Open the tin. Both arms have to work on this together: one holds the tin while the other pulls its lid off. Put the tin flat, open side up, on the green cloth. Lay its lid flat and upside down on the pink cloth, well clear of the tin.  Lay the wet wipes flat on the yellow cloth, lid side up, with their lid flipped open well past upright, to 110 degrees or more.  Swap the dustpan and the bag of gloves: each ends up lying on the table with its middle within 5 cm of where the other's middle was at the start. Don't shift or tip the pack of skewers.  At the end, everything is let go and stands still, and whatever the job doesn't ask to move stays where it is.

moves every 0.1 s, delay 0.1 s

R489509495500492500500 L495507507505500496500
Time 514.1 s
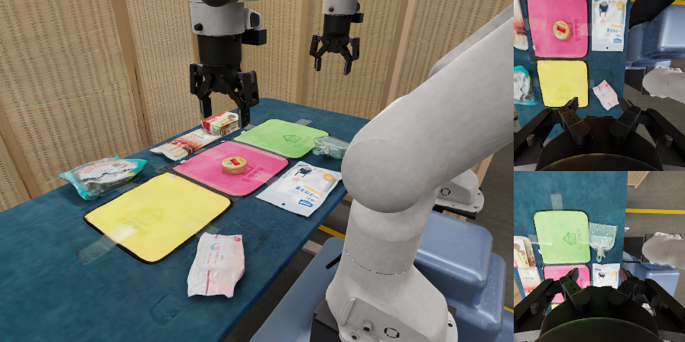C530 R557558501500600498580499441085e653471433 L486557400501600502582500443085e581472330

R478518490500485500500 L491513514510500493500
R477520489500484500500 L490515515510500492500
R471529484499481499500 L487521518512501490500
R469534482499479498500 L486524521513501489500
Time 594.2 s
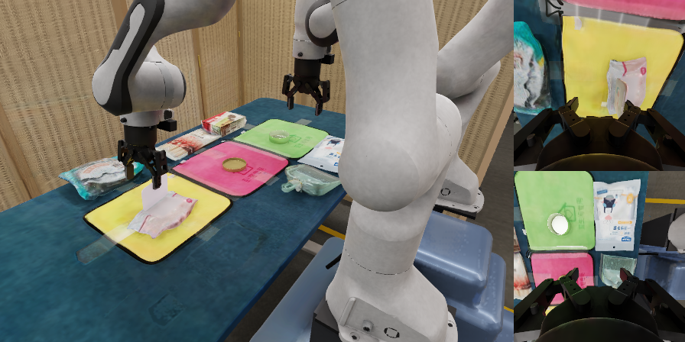C530 R536583486500600500581500442085e627467430 L425610428490599487588502452085e512481382

L479512507498501498500
L488509503
L493506500
L502491496
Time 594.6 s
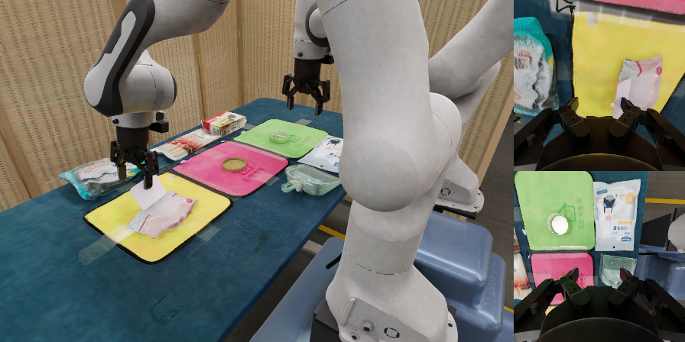C530 R537583486500600500581500442085e627467430 L421613430490598486588502452085e509484384

L509478492
L520463487
L529449482
L540438477
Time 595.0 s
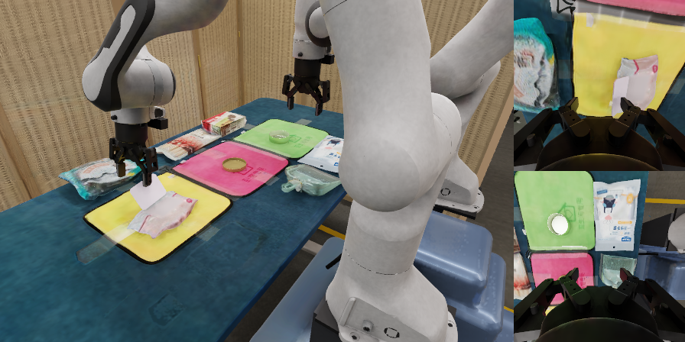C530 R537583486500600500581500442085e627467430 L422607428491598485588501452085e512481381

L548431474
L541448478
L531468484
L521488490
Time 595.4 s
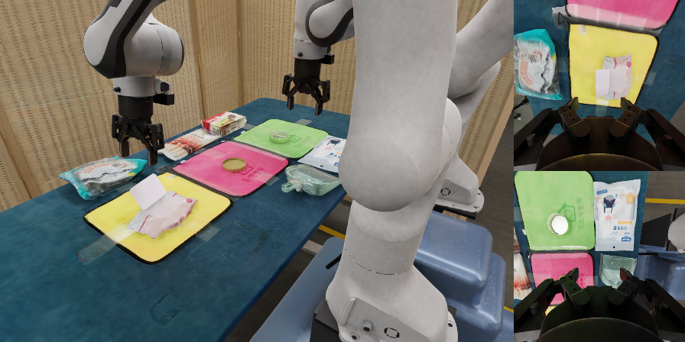C530 R537583486500600500581500442085e627467430 L430591424491599486588501453085e521473374

L513501494
L509506496
L506504498
hold
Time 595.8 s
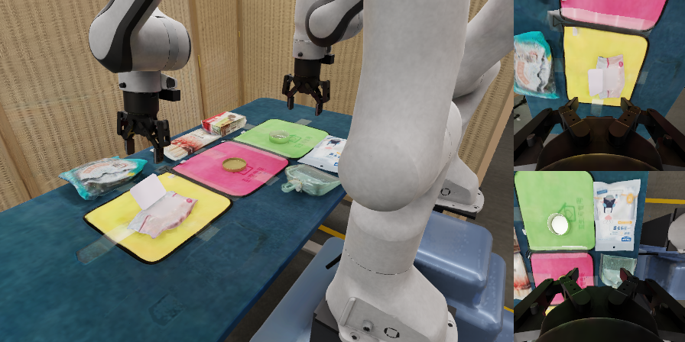C530 R537583486500600500581500442085e627467430 L434590422492599485588500452085e525471372

L499498500
L497497500
L497497499
L497497499
L497497499
L497497499
L498497500
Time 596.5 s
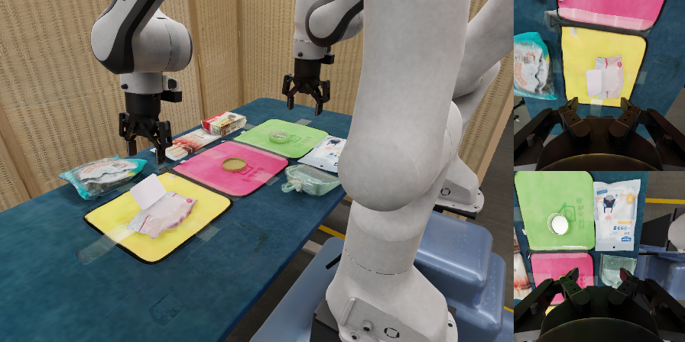C530 R537583486500600500581500442085e627467430 L434590422492599485588500452085e525470372

L498498500
hold
hold
hold
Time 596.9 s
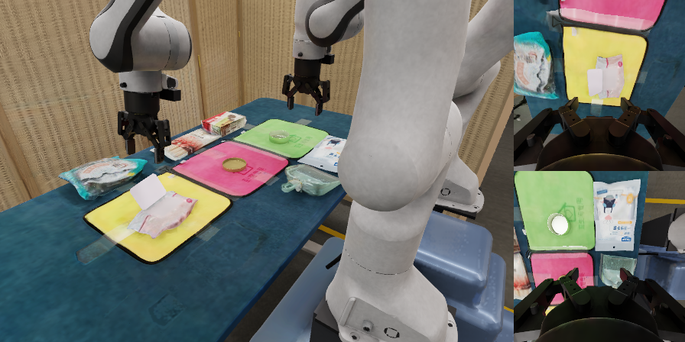C530 R537583486500600500581500442085e627467430 L434589422492599485588500452085e525470371

hold
hold
hold
hold
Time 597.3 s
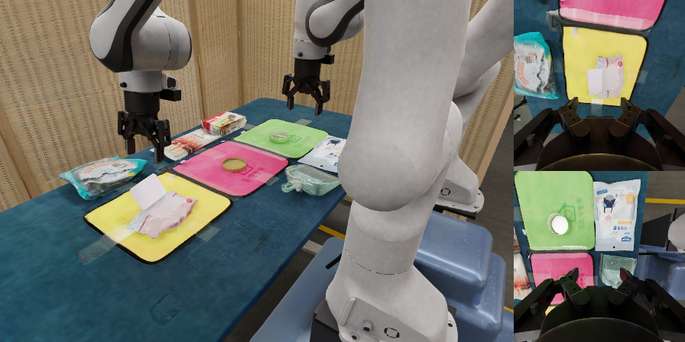C530 R537583486500600500581500442085e627467430 L434589422492599485587500451085e525470371

hold
hold
hold
hold
